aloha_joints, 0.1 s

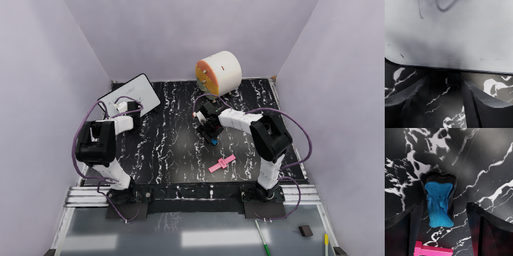R joints 36 110 71 -38 -3 -8, 297 -88 28, 18 17 -97, 71 -71 1, 55. L joints -1 102 51 -7 -32 -37, 379 362 29, 49 51 -70, 71 -70 -1, 42. Camera -124 16 851, 51 0 -86, -1 -100 0
[-0.022, 1.772, 0.894, -0.114, -0.559, -0.639, 0.48, 0.627, 1.919, 1.246, -0.655, -0.044, -0.144, 0.62]

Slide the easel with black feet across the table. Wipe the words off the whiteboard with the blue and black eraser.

[-0.022, 1.780, 0.870, -0.086, -0.524, -0.614, 0.42, 0.624, 1.928, 1.216, -0.630, -0.054, -0.145, 0.56]
